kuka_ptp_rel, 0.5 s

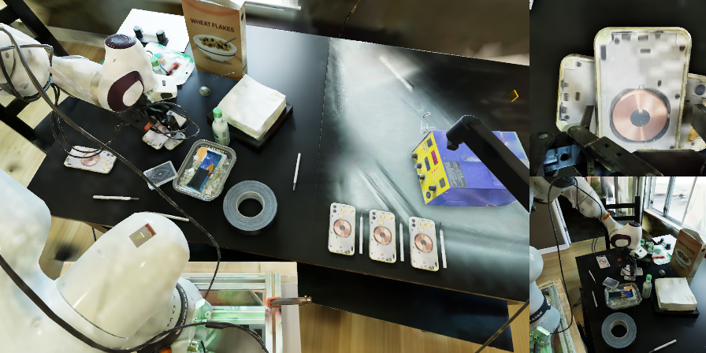R joints 53 53 -37 -113 57 145 10, 558 126 12, -1 0 -100, 53 85 -1, 89. Camera -10 -188 809, 44 -3 -90, 0 -100 4

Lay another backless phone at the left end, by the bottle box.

PTP_REL {A1 -0.25, A2 0.11, A3 0.15, A4 0.26, A5 -0.16, A6 0.03, A7 0.01}
